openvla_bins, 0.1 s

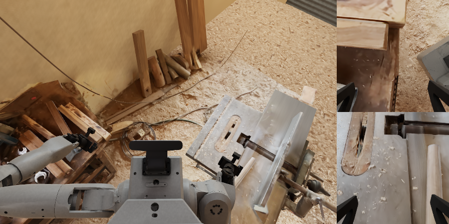R 403 321 1276, 43 -15 89, 82 47 -32, 89. L -511 213 1319, 17 24 96, 85 46 -26, 89. Camera 1397, 3 -50 -86

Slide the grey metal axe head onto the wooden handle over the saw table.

131 133 127 126 127 131 252 117 131 128 130 132 132 252
